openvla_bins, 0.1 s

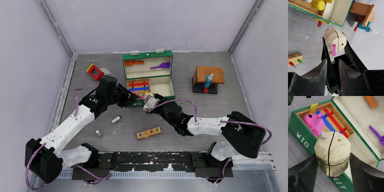R 39 15 916, -63 -54 55, 55 -82 -17, 51. L -43 10 855, 55 -17 82, 46 -75 -47, 20. Camera 955, -2 -50 -87

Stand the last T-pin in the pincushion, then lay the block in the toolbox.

128 128 128 128 128 128 31 129 128 129 128 128 128 59
